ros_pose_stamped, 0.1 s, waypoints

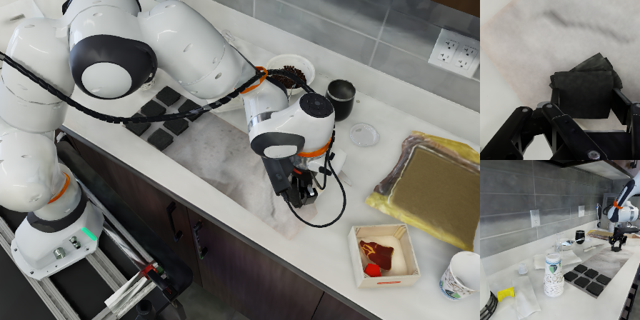R 475 -332 22, 0 0 -100, 47 88 0, 55. Camera -50 -661 1043, 39 41 -82, 72 -69 0
pose: {position: {x: 0.4752, y: -0.3324, z: 0.0223}, orientation: {x: -0.242, y: -0.970, z: 0.002, w: 0.001}}
gripper: {position: 0.0552}

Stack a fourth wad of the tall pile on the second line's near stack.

pose: {position: {x: 0.4752, y: -0.3324, z: 0.0263}, orientation: {x: -0.240, y: -0.971, z: -0.001, w: -0.001}}
gripper: {position: 0.0145}
